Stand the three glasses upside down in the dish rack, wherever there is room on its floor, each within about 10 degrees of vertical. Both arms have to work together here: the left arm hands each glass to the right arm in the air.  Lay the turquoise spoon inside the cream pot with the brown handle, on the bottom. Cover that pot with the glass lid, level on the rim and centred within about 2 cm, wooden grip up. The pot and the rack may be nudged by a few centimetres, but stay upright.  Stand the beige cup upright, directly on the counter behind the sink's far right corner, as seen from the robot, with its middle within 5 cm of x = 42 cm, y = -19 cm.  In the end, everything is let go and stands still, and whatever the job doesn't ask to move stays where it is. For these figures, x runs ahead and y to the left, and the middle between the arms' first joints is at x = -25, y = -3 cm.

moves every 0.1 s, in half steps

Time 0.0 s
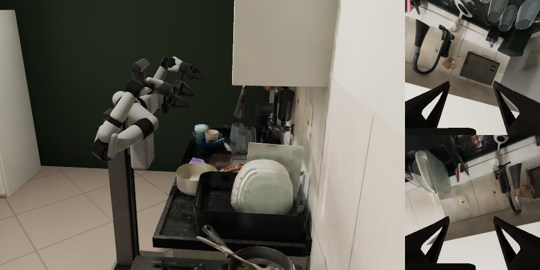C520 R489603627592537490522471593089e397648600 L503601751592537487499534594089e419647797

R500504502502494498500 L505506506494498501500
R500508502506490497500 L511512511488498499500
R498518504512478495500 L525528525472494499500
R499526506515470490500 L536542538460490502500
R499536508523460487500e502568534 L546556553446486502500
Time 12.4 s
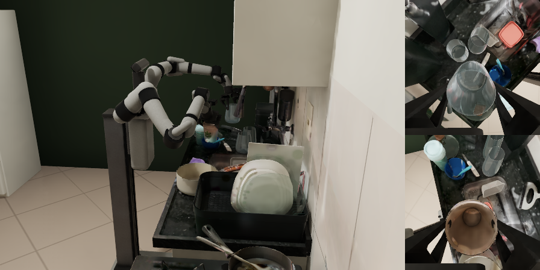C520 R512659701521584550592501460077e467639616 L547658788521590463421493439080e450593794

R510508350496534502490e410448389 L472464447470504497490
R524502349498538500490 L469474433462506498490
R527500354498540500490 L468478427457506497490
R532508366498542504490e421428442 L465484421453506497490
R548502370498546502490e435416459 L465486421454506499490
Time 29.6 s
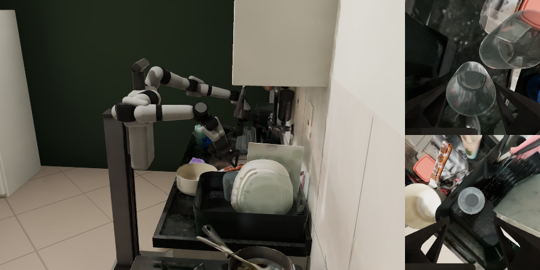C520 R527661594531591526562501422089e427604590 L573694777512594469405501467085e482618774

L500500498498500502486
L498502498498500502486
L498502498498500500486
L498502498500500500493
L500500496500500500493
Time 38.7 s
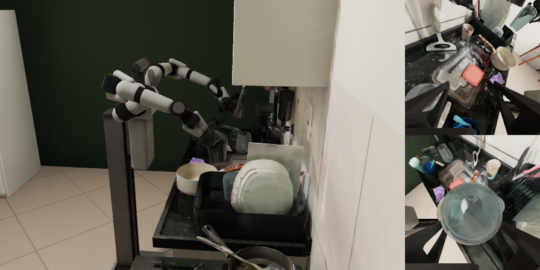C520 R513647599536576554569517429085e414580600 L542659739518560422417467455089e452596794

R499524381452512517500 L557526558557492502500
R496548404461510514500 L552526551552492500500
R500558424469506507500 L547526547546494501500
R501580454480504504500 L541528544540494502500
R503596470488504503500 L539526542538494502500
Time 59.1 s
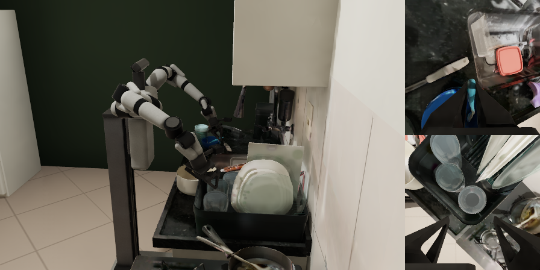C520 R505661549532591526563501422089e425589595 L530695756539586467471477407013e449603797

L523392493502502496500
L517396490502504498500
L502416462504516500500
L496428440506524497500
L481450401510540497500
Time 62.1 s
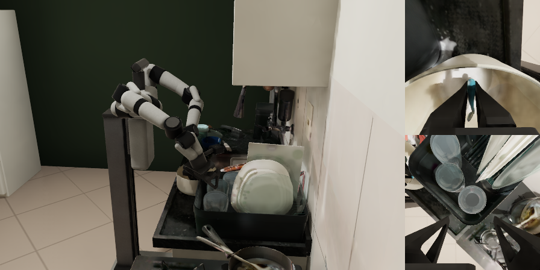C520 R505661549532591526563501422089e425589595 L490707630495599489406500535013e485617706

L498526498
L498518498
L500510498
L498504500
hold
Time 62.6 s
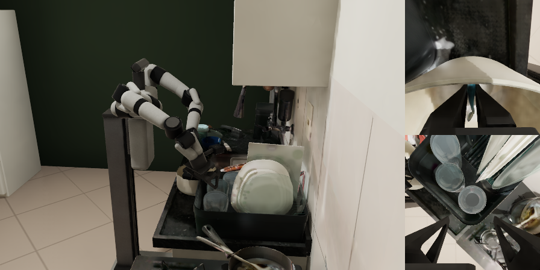C520 R505661549532591526563501422089e425589595 L490711630495599488406500535013e485619706

hold
L500500502502502500540
L500500502502500500540
L500486500500500500534
L500474500500500500514
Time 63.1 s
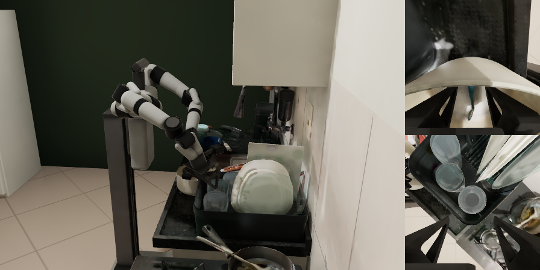C520 R505661549532591526563501422089e425589595 L489711629495599488407500536057e485618706

L498438500500500500505
L502410504
L507386505
L507376513
L514390533
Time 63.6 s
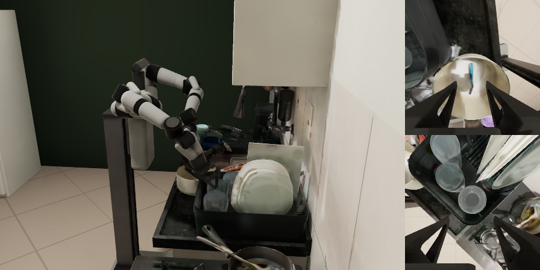C520 R505661549532591526563501422089e425589595 L489685629495599487407500537059e485604711

L517410548502496498500
L525442582502490500500
L531458601500488500500
L542478626502486500500
L547488640502486500500
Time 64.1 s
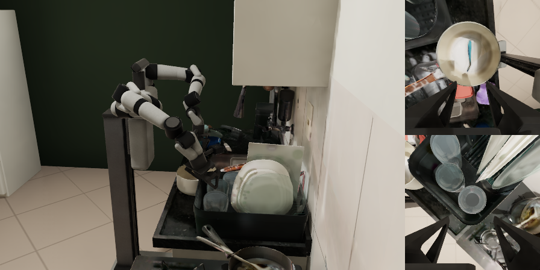C520 R505661549532591526563501422089e425589595 L495674652496599487405500531059e486594733

L544494646500486500500
L542494646498486500500
L542492646498486498500
L540490647500484498500
L534492647500484500500
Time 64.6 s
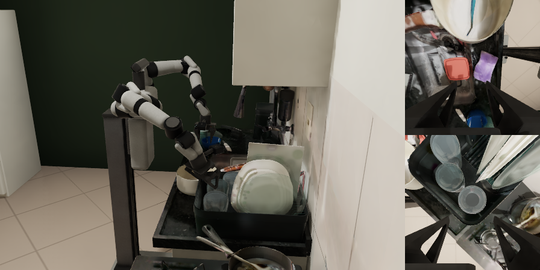C520 R505661549532591526563501422089e425589595 L504673688498599485402501520059e475587763

L532490643500486500500
L526492646500486500500
L524490644498486498500
L520492647498486498500
L518492647498486500500
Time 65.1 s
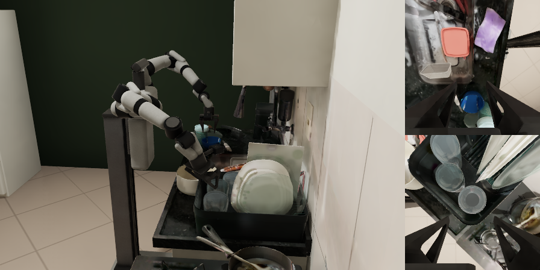C520 R505661549532591526563501422089e425589595 L509673724499599483401500510059e452582783

L514492647498486500500
L514492651500484498500
L506496650500484498500
L504496648500486500500
L500496649498486500500
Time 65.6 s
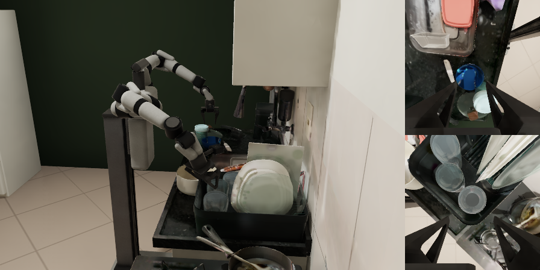C520 R505661549532591526563501422089e425589595 L512672761502598482400502499059e433583791

L500498647498486500500
L494504648498484502500
L492508646498486502500
L494506646500486500500
L493506644500486502500
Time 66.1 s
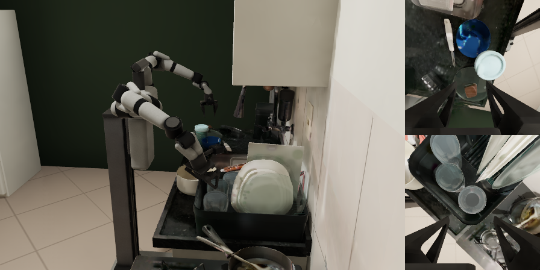C520 R505661549532591526563501422089e425589595 L511673798504598481401502488059e429585793

L492512632498488504500
L493514617498490502500
L493520587496492502500
L497522565496494502500
L500530536
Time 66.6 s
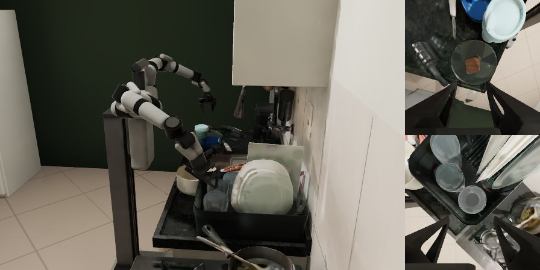C520 R505661549532591526563501422089e425589595 L510676824505598481402501480059e436588794

L500538514
L504534500
L506526497
L506510499e501506506
L506502497
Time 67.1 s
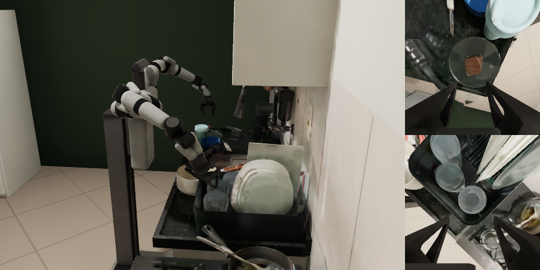C520 R505661549532591526563501422089e425589595 L511682824505598480402501481059e440591795

L496500500
L489504507
L492502505
L494502503
L496502502
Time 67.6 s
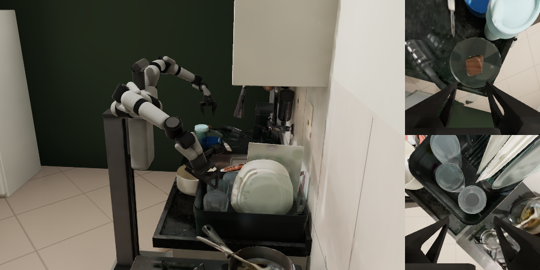C520 R505661549532591526563501422089e425589595 L511682825505598480402501480059e440591795

hold
hold
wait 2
L500510496500498500519
L499518492500498500519
L498542480500496500510
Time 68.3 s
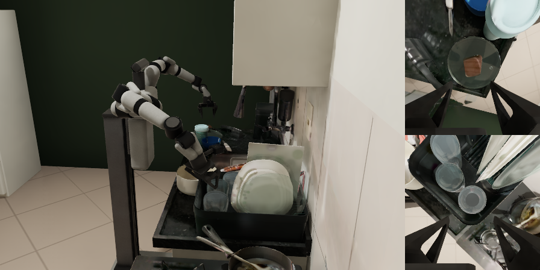C520 R505661549532591526563501422089e425589595 L510685824505598481402501479076e440592795

L499558474500494500500
L499568470
L505566471
L508554479
L506544485
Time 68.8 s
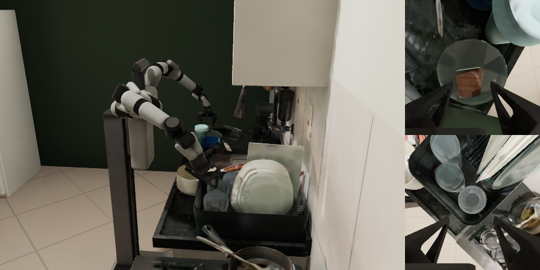C520 R505661549532591526563501422089e425589595 L509700819504598481403500477077e444596795

L507528493
L506518497
L506508499
L506502499
L508498499
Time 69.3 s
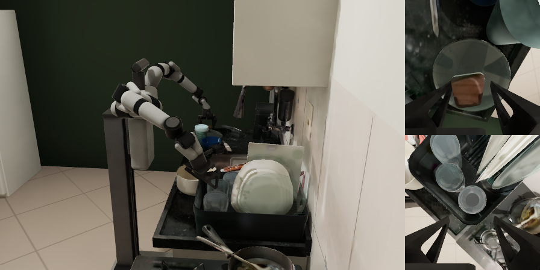C520 R505661549532591526563501422089e425589595 L509703818504598481403499477077e446598795

L508498499
L508498499
L508498499
L506498499
L504498500
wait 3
L502500500500498500492
L502500500500498500492
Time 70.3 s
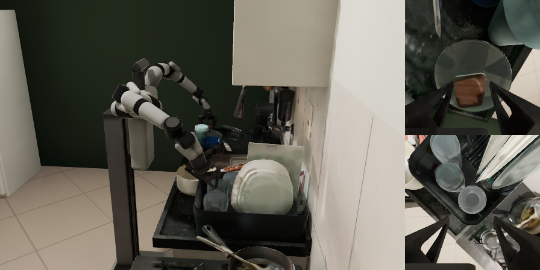C520 R505661549532591526563501422089e425589595 L510703818505598480403500476071e447598795

L500500500500500500484
L500500500500500500484
L500500500500500500484
L498500500500500500484
L498500500500500500484
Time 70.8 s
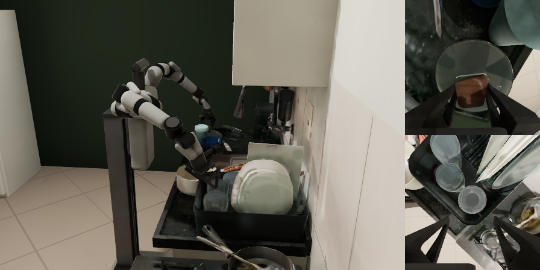C520 R505661549532591526563501422089e425589595 L510703818505598480403500476051e447598795

L500500500500500500492
L500500500500500500492
L500488502500500500492
L500476504
L501444512
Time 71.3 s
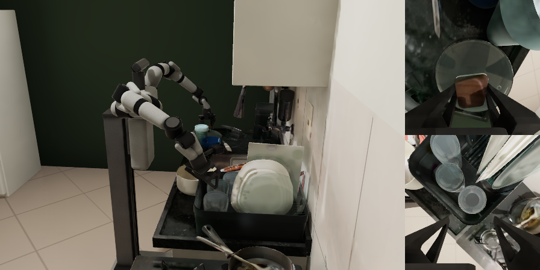C520 R505661549532591526563501422089e425589595 L509702818503598480403498477051e445597795

L506414519
L513386529
L515376529
L514380523
L514390517
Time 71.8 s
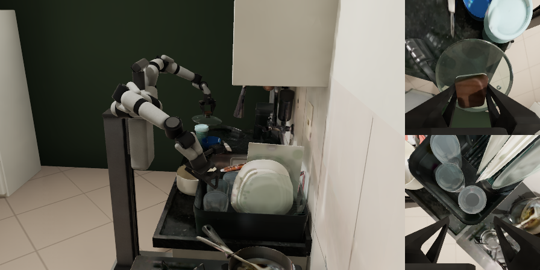C520 R505661549532591526563501422089e425589595 L510677823503598480403498476051e437589795

L512408497500502498490
L510418483500504496490
L511436451502508496490
L511450430502508496490
L509470396500512496490
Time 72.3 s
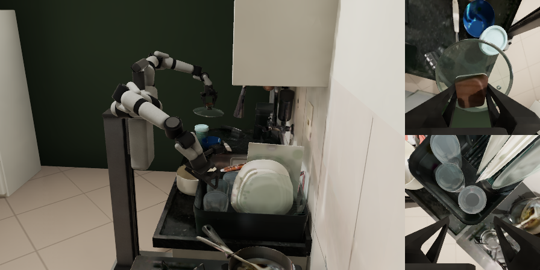C520 R505661549532591526563501422089e425589595 L512663812503598480402499481051e429585794

L505484381500514496490
L506488371500516496490
L512486370501516494490
L514486368501516494490
L512490364502516496490
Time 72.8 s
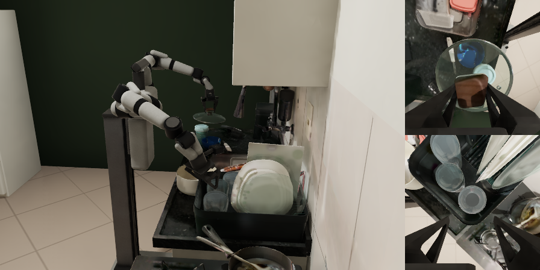C520 R505661549532591526563501422089e425589595 L512663779501598479400500493051e426583792

L509490362500516496490
L509488360499516494490
L505490359499516494490
L503492357500518496490
L499492357500518496490
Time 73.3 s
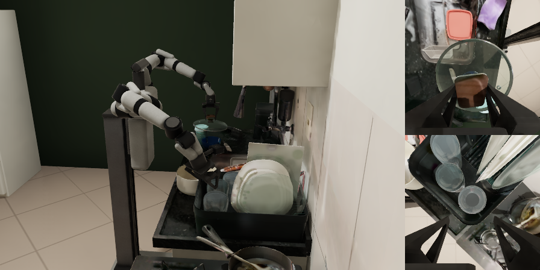C520 R505661549532591526563501422089e425589595 L512663744500598478400501506051e436582790

L499490357499518494490
L493488356497518494490e576502478
L491492356498518496490e585506471
L481500359498518498490
L473504360500518500490
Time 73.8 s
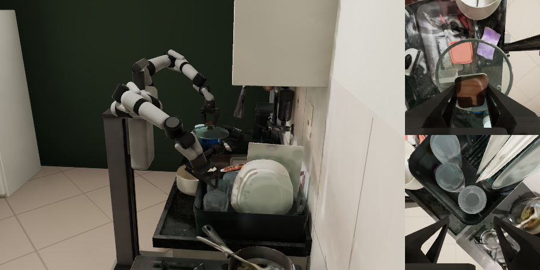C520 R505661549532591526563501422089e425589595 L510662709500597477402504519051e456582781

L468498355500520498490
L468496355498520496490
L463498359498520496490
L461500363498518498490
L459500366498518498490
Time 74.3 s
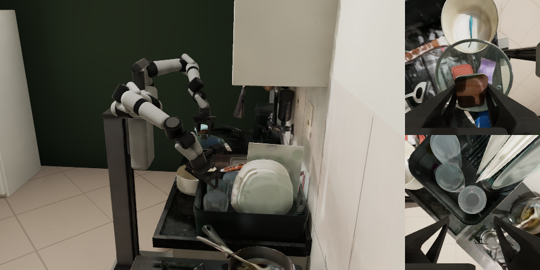C520 R505661549532591526563501422089e425589595 L501662675498597477406506533051e476586762

L457498366498518498490
L458500376498516498490
L461502383498516496490
L469518399498514498490
L476530410498510498490
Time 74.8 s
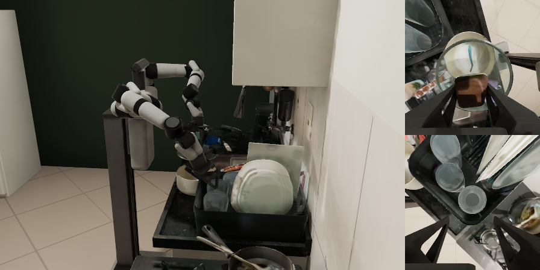C520 R505661549532591526563501422089e425589595 L492665647496597476411507545051e486591738

L491546437498506498490
L499558456
L505556473
L506548477
L502532478
